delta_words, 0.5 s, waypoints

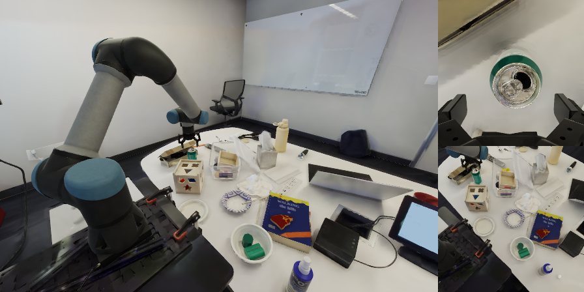R -203 511 1009, 0 100 0, 96 0 27, 84. Camera 663, -1 45 89, 100 2 0

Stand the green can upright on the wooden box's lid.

R right 5 down 56 away 9 ccw 1
